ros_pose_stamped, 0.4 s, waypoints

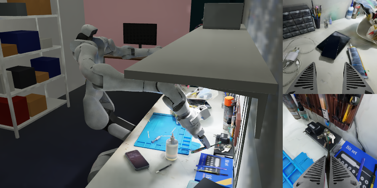R 414 -403 75, 50 27 -82, 47 -88 -1, 11. L 344 458 89, 52 -44 -73, -65 -76 0, 91. Base. Camera 224 -1440 709, -12 93 -34, 99 12 0
right_pose: {position: {x: 0.4139, y: -0.4028, z: 0.0748}, orientation: {x: -0.927, y: -0.228, z: -0.289, w: 0.074}}
right_gripper: {position: 0.0108}
left_pose: {position: {x: 0.3436, y: 0.4584, z: 0.0886}, orientation: {x: 0.872, y: -0.324, z: 0.343, w: 0.126}}
left_gripper: {position: 0.0906}
base: {forward: 0.0000, left: 0.0000, turn_left: 0.000}

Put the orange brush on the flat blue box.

right_pose: {position: {x: 0.4195, y: -0.4342, z: 0.0778}, orientation: {x: -0.950, y: -0.101, z: -0.293, w: 0.033}}
right_gripper: {position: 0.0000}
left_pose: {position: {x: 0.3437, y: 0.4584, z: 0.0885}, orientation: {x: 0.873, y: -0.324, z: 0.343, w: 0.126}}
left_gripper: {position: 0.0914}
